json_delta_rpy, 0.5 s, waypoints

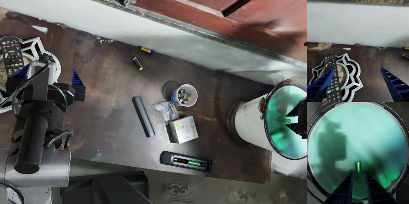R 290 -480 257, -6 -34 -94, -99 17 0, 27. L 439 232 201, 80 -9 -60, -11 -99 1, 103. Camera 297 200 866, 8 -34 -94, -3 -94 33

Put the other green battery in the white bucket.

{"right": {"position": {"x": -1.8, "y": 21.1, "z": 41.4}, "rotation": {"roll": 0.0, "pitch": -0.1, "yaw": 0.1}}}
